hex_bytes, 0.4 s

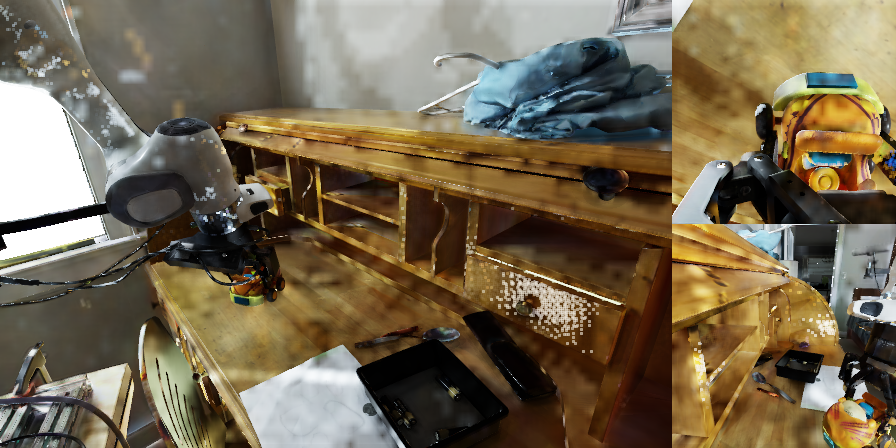R -195 375 620, 7 95 31, -96 -2 27, 65. Camera 508, -2 38 92, 100 6 0

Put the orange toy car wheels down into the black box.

9A130B79F8ED7EFA82B1B
